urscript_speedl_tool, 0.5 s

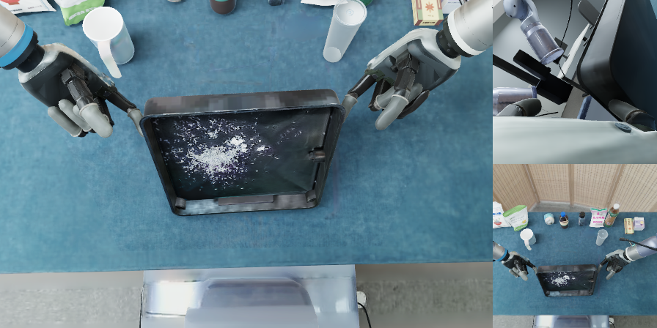R 151 450 185, -74 3 -67, -35 84 42, 74, tips -24 83 121, -44 148 131, -35 75 73, -49 70 65, -64 71 56. L -163 449 169, 80 3 -60, 21 92 32, 80, tips 13 79 131, 29 149 142, 37 67 97, 46 70 74, 63 69 66. Camera 700, 0 97 26, 100 0 0

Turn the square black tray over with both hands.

speedl(in_tool([0.024, 0.119, -0.066, -0.27, -0.17, -0.42]), a=5) # right
rq_move(48) # right
set_thumb([0.000, 0.000, 0.000]) # right
set_index([0.000, 0.000, 0.000]) # right
set_middle([0.000, 0.000, 0.000]) # right
set_ring([0.000, 0.000, 0.000]) # right
set_little([0.000, 0.000, 0.000]) # right
speedl(in_tool([-0.037, 0.109, -0.066, -0.39, 0.16, 0.50]), a=5) # left
rq_move(27) # left
set_thumb([0.000, 0.000, 0.000]) # left
set_index([0.000, 0.000, 0.000]) # left
set_middle([0.000, 0.000, 0.000]) # left
set_ring([0.000, 0.000, 0.000]) # left
set_little([0.000, 0.000, 0.000]) # left
